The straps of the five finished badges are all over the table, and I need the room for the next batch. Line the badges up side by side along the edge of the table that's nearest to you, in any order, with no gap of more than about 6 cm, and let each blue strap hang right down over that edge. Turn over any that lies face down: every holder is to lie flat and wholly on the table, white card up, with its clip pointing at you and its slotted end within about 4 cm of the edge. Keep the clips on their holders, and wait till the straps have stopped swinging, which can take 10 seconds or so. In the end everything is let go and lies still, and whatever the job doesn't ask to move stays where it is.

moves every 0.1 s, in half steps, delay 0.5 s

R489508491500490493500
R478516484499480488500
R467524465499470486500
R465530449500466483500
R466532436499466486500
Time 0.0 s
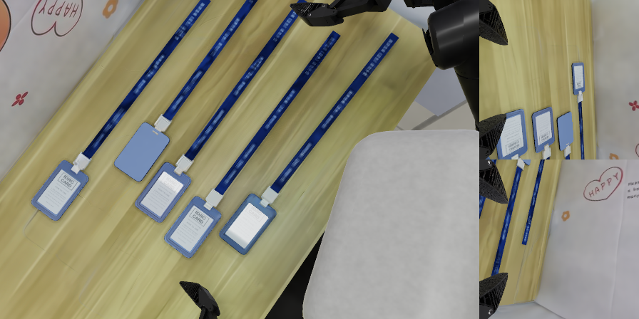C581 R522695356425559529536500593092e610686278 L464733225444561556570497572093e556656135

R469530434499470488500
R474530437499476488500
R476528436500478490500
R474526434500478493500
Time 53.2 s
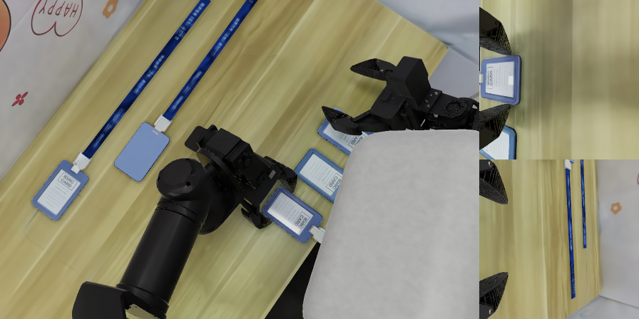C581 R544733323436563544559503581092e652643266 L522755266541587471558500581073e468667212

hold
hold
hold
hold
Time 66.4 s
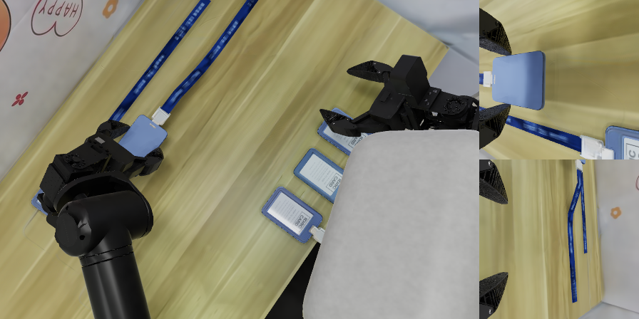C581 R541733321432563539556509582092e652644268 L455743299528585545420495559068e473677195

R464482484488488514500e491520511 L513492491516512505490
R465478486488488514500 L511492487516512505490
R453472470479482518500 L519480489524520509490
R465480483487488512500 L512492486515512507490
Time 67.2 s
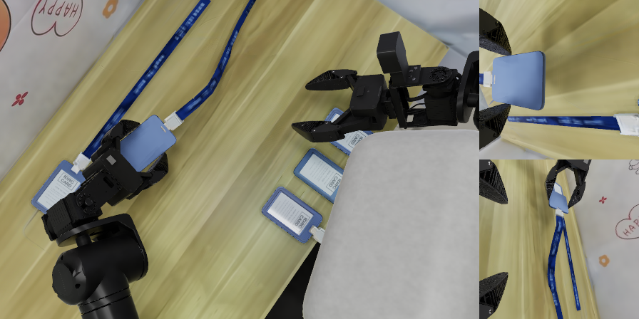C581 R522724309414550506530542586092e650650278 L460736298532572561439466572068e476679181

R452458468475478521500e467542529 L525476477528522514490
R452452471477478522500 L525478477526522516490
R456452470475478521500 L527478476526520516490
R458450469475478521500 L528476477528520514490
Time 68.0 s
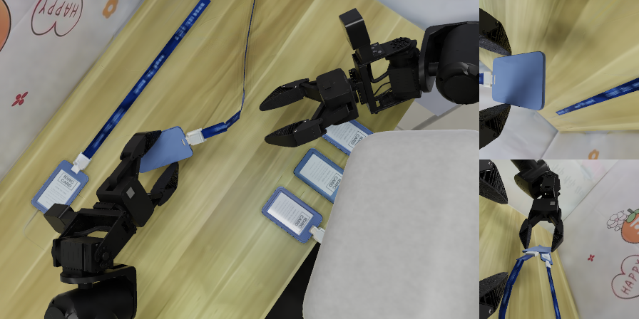C581 R506710297408524470494569572092e641661291 L469726293539555574466434567068e477678170

R465446476477478519500e439538518 L527472480527520517490
R467448475476480518500e438538510 L529474482526520516490
R478468487485490511500 L530472483526522516490e504506509
R490490497 L528470484526522516490
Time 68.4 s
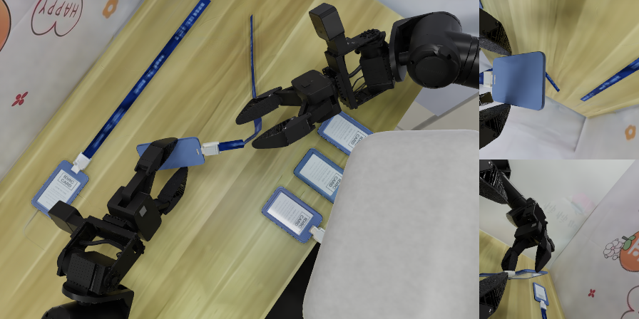C581 R499699290412503453474579556092e633668298 L476720289545543578484418555068e475677167

L525466489527520517490
L526468488526522518490
L527464490527524517490
L524466492527524517490e473480497
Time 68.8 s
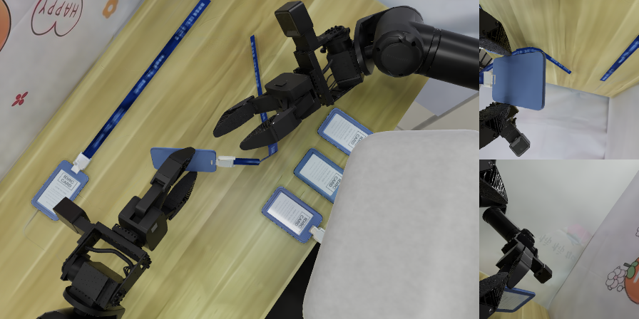C581 R492688284422482440454582534092e621676303 L483714285554533577505407536068e475676167

L520466493526524518490e462472493
L522476486521526522490
L521474487520528520490
L516470488520530517490
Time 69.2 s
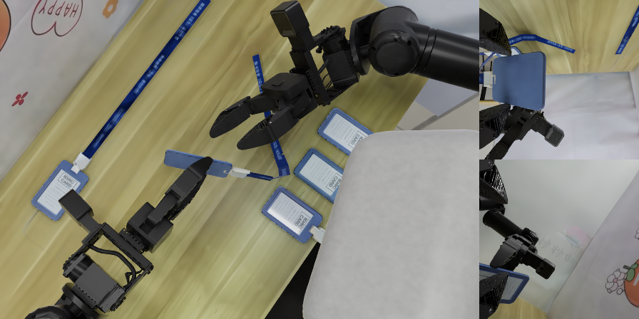C581 R491687284422481440454582534092e620676303 L489709282563526573521404516068e475676169

L510472483517528517490e455458506
L505476484513524518490e456456500
L501488482508520514490
L501488484507514510490
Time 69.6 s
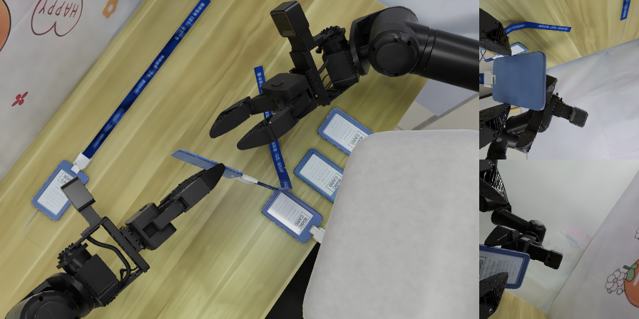C581 R491687284422481440454582533092e620676303 L493703280570523567533406497068e470673169

L499492486503510508490
L499492488502508506490
L499492491504508505490
L500494490504508505490
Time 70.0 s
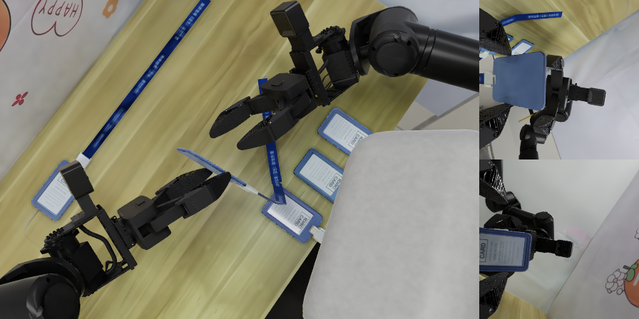C581 R491687284422481440454582533092e620676303 L495697277580525555543413477068e462666171

L500494490504506505490e485478493
L500494490502506503490e485478493
L499498491
L499500496
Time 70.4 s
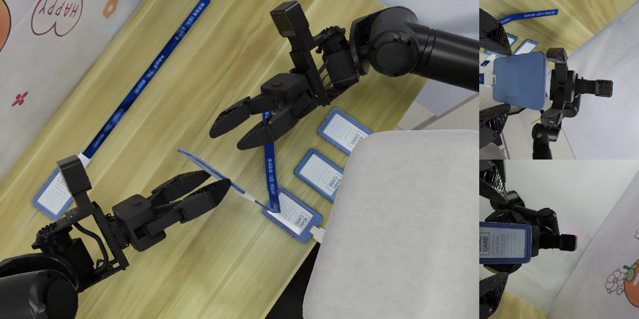C581 R491687284422481440454582533092e620676303 L495695275582527550545416471068e459663171

hold
hold
hold
hold
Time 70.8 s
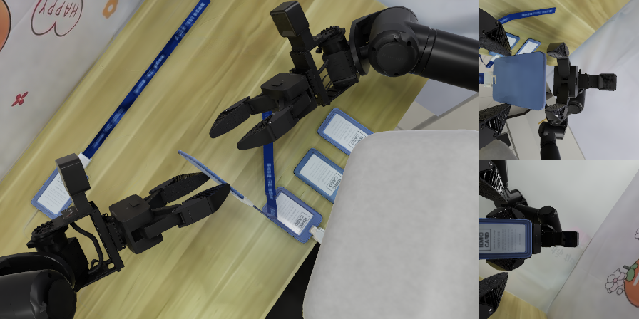C581 R491687284422481440454582533092e620677303 L495694274584528547546418467068e457660170

R491500484500500500490
R482500471500502500490
R479500468501502502492
R484498475
R486500481
R491500487
R491500491
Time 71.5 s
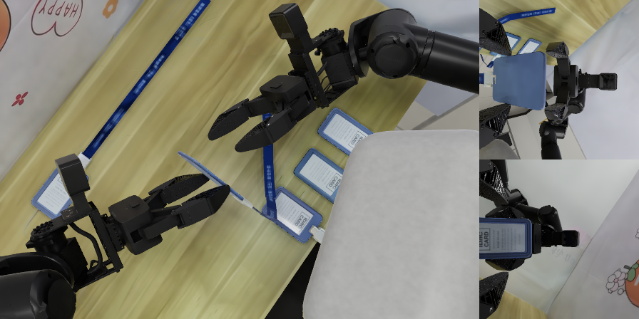C581 R490687282422481440454582533088e619677302 L495694273584528547546418467068e457659170

R491500491
R491500491
R493500490
R492500493
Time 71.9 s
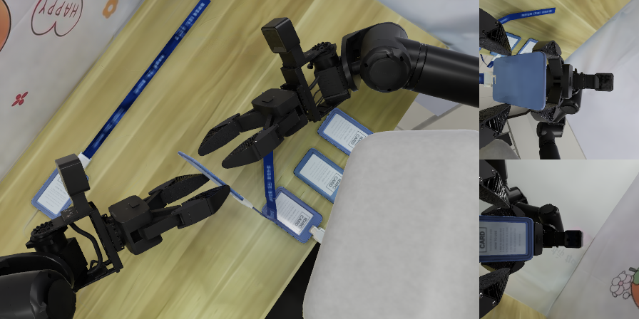C581 R487687278422480440453582533082e617679299 L495694273584528547546418467068e457659170

R494500495502502499493
R495500496502502499493
R499498496502500499488
R500500497500500500491
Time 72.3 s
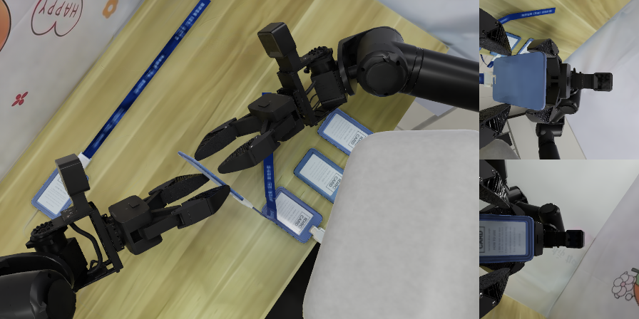C581 R486687276422480440453582533082e616680299 L494694273584528547546418467068e457659170

R499502498500500500481
R500502500500500500485
R500500497500500500489
R499500498500500500489
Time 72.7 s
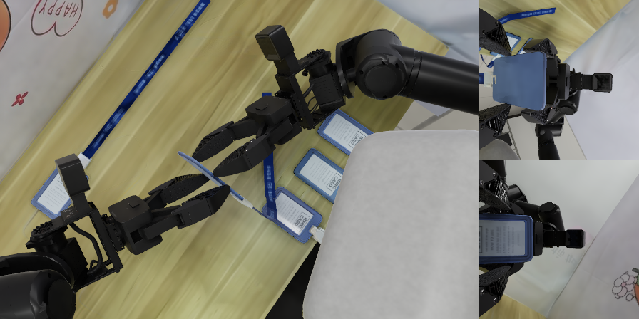C581 R485687275422481441454582534077e616680298 L495694273584528547546418467068e457659170

R499500498500500500489
hold
hold
hold
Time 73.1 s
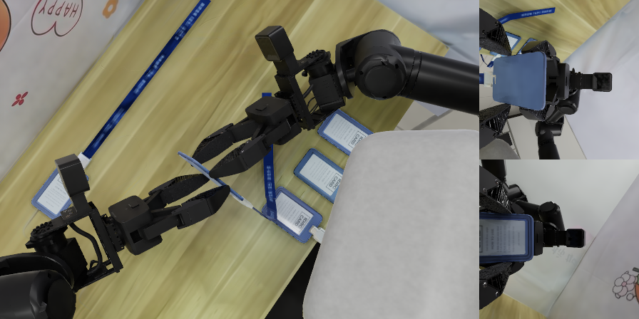C581 R485687275422481441454582534068e616680298 L494694273584528547546418467068e457659170

hold
L500502500501500502519
L500502500501500502519
L500500500500500500516
L500502500498500501507
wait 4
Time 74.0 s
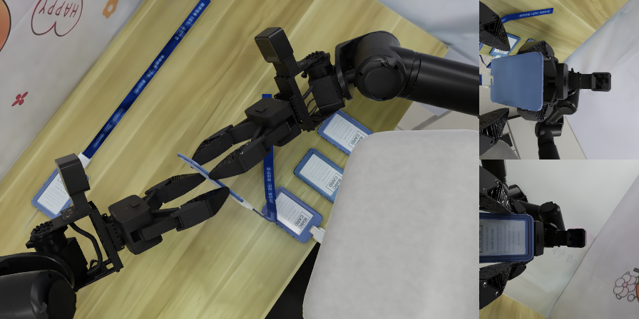C581 R484687274422480441454582534068e616680298 L494693273584528547547418466082e457659170

L477502479499498498500
L456506460496496495500
L461512467494494499500
L483522515491488494500
L495526554486482488500
L495528558485482486500
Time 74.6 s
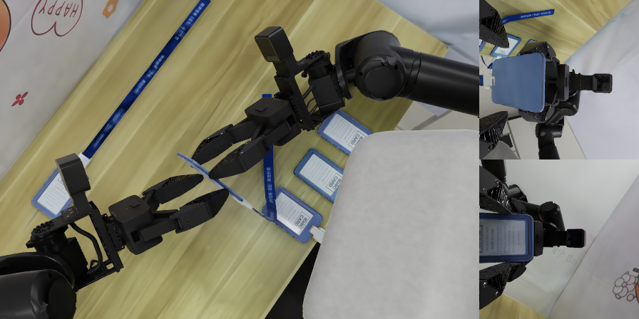C581 R484687274422481441454582534068e616680298 L494693273584528547546418467086e457659170

R525516497502500489490 L487526549485478486506
R550532493503498478490 L480530544484470485506
R565540484503496470490 L475528533484470485505
R565540484502498469490 L471524518483474487500e508508494
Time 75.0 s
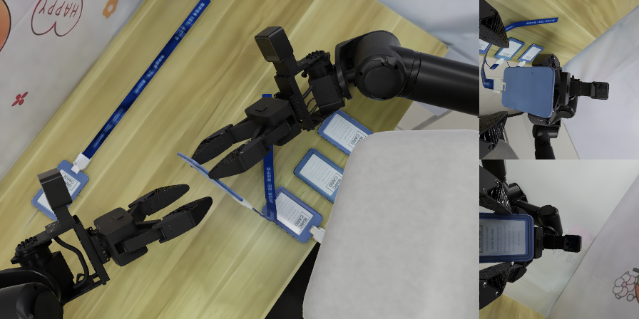C581 R484687274422481441454582534068e616680298 L488696272582528550545415474086e457658168

R553530488502500476490 L473520510486478491500e500498490
R555530490502498476490 L469528505482480493500
R561534488502498472490 L465530503481478491500
R553530491502498476490e535470494 L470524502484480492500
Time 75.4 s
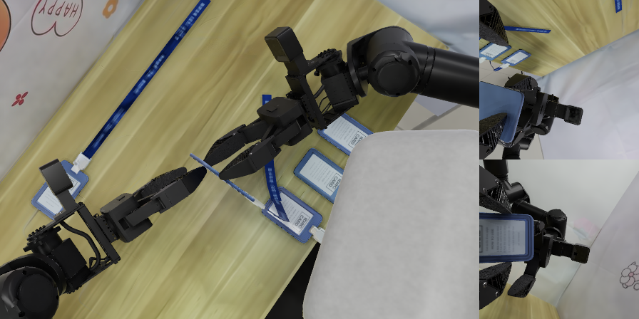C581 R490692274420490440463586536068e622677299 L486701281575527561540409491091e460664174

R555526487502498476490e533470491 L466524500483480490500
R560528491503500473490 L457528499480478490500
R552524489502500476490 L462526498482482493500
R555524490502498476490 L460528497480482493500e491490494
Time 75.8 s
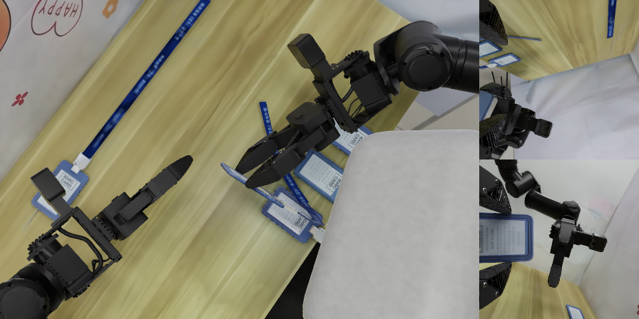C581 R501699272421507440480591537068e631669300 L480705284566529569534406507092e461665173

R563526488504498472490 L454530499476480491500e490488497
R553524491502500476490 L461530494481484494500
R553518488502500476490 L460528497482484493500
R563522488504500472490 L453532497476480491500
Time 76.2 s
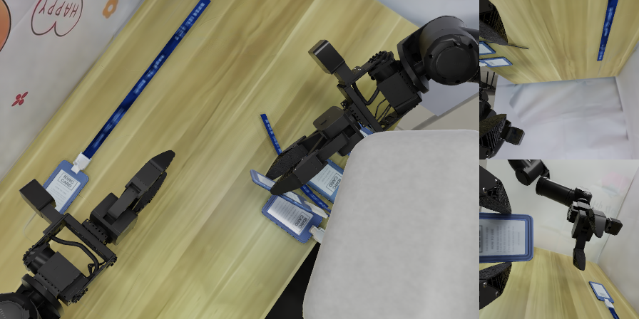C581 R511705270424521439494592539068e637663299 L474709285559533574526406521092e462666172

R552516489503498478490 L460528497480484493500
R554516493502498476490 L462526496481484494500
R564518493504500472490 L452532495477480492500
R554514493503500478490e517474490 L461526494481484494500
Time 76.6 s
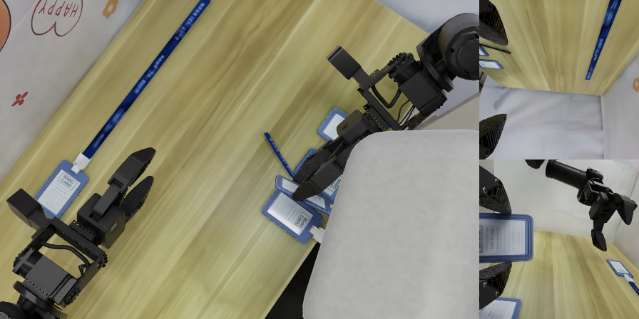C581 R522710269429536440510590542068e643656300 L467713285552540576518408536092e461665171

R556510491502500476490 L461526494481484494500
R562512497506502471490 L454528494477482492500
R554508495505500476490 L462524496481484494500
R555506497506500478490 L462522498481484494500
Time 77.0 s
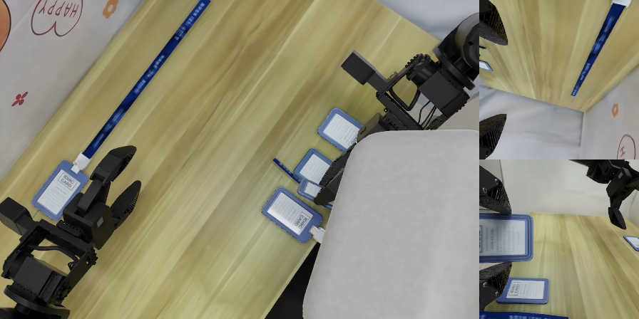C581 R535715267438552441529585545068e647649300 L457718285544548575505415552092e460664171

R567510503507500472490 L458528496477482492500
R554508500503500478490 L465522496481484494500
R551510509509500479490 L466522498482484496500
R561514520514500475490 L462524496478482494500
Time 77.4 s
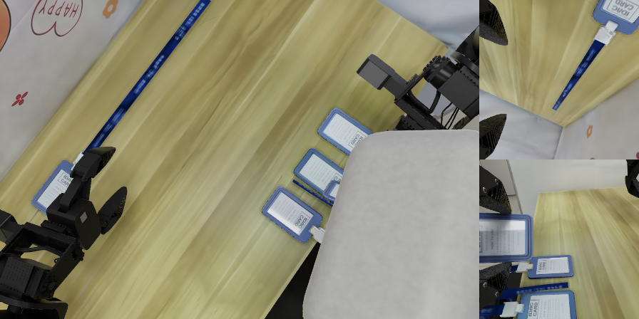C581 R546718267449565444544576548068e651642299 L449723284538557573494423564092e459664172

R551510515511500482490 L469520498482486493500
R536518528516500488490 L469518498484484495500e506512518
R531528546523500488490 L462524496478480494500e508514521
R525526544520500490490 L469518498482484496500
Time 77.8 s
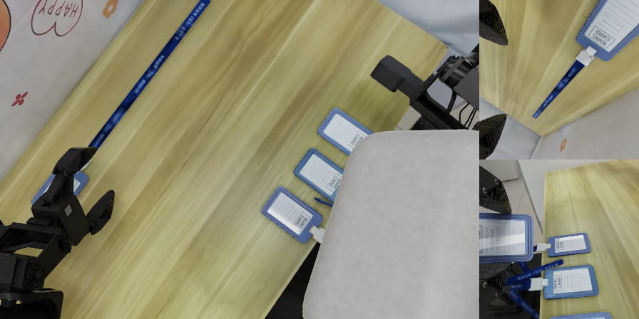C581 R556720268459574447554567551068e653636299 L441727284532565569484432571092e459663173

R513526545521500495490 L470516497484484495500
R507532554526500498490 L464516494481482494500
R503532555524500499490 L468516496482482496500
R497530554521500502490 L470514497482484496500
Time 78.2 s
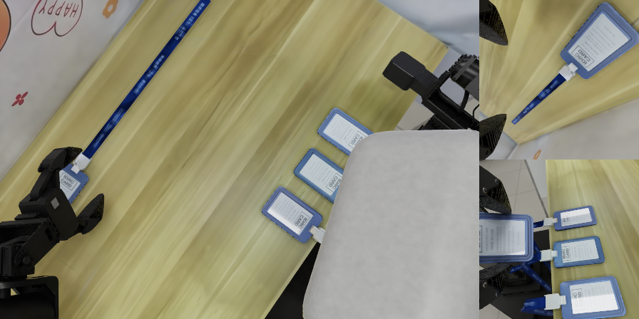C581 R567724274471586457563551559068e654631298 L433732283527574562471445578092e459664176

R494532559521498502490 L474516494480484497500e506508528
R495534561523498501490 L471516494480482497500e506508532
R496520535514500502490e497518490 L484508499490488497500
R493518535511500502490e497518490 L484510495489490498500
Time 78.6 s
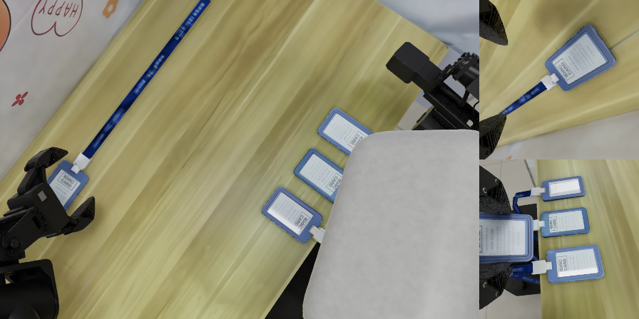C581 R570731285475593473564537567068e655631296 L427736282522581555459457580092e459665180

R492526550518498501490 L476512491483486497500
R491532566524498502490 L474512492480482497500
R493520535511498502490 L485508496489490498500
R493520535511498502490 L486508495489490498500
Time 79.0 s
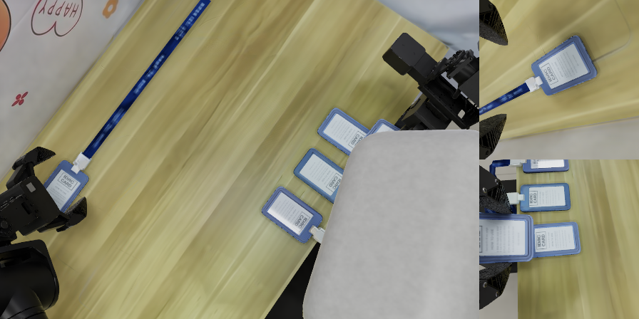C581 R570737297475596488563526573068e654634295 L422739281519586547449468580092e460666185

R491526551518496501490 L482512489483484497500
R493530558518498501490 L480510490482484499500
R493520535511498502490 L488506494487490499500
R494520526508498501490 L490506493487490499500
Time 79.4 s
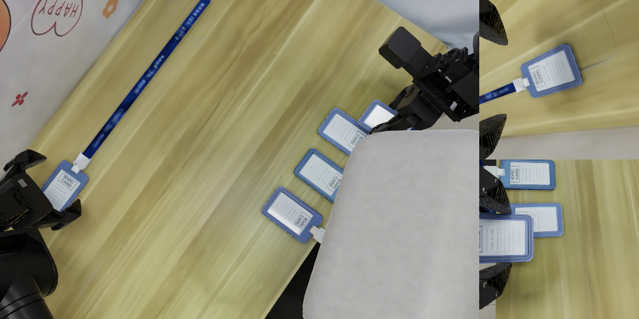C581 R569742308474597500561516577068e654638294 L417741280516591539440477577092e459665189

R494522526508498501490 L490508490487488499500
R496522528508498501490 L490506493489488498500
R494518519507498500490 L491506491490492500500
R496516515506500501490 L492504493490494500500e490486510
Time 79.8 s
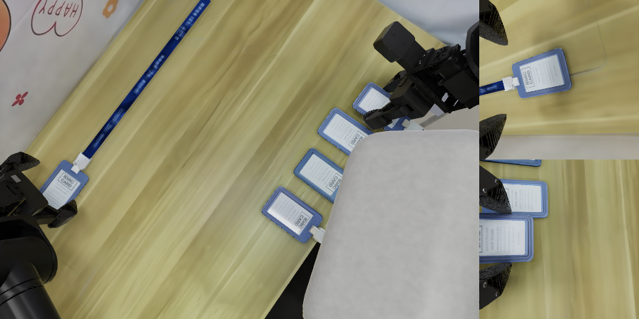C581 R568747318473596511560507580068e652640296 L414743278514594532433485573092e459664193

R497512512504500502490 L495504494493494500500e490484507
R499508506 L491502491496496501500
R498508501 L492504489493494500500
R499510498 L493504490490492500500
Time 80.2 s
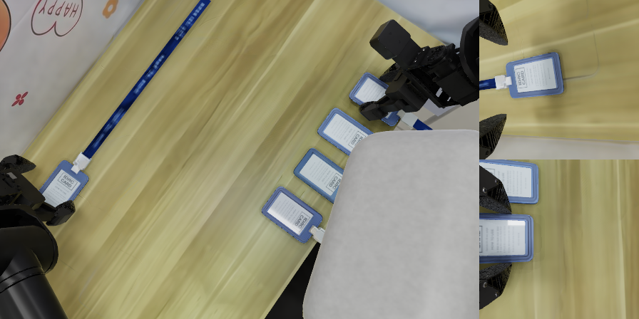C581 R567751324473595517559502581068e651642297 L412744277512596525427491568092e459663197

R499512498 L494502492490492500500
R498512497 L494502492490492500500
R499512498e497512492 L493504490490492500500
R499510498e499510491 L495504494493494500500
